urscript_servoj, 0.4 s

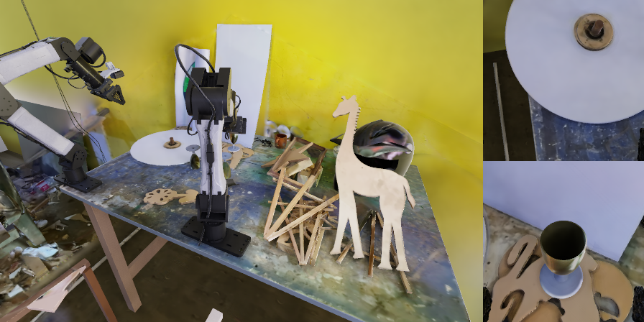R joints 22 96 58 4 0 0, 445 -129 141, 77 31 -56, 38 -93 1, 85. L joints 0 59 74 -72 6 8, 239 292 266, 55 -11 -83, -18 -98 1, 92. Camera -400 -589 535, 78 38 -50, 44 -90 0
servoj([0.3909, 1.6829, 1.0170, 0.0697, -0.0052, -0.0022]) # right
rq_move(24) # right
servoj([0.0021, 1.0322, 1.2987, -1.2516, 0.1126, 0.1415]) # left
rq_move(4) # left

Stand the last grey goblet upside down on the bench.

servoj([0.3841, 1.8839, 1.0633, 0.2103, -0.0042, 0.0004]) # right
rq_move(86) # right
servoj([0.0021, 1.0323, 1.2987, -1.2516, 0.1126, 0.1392]) # left
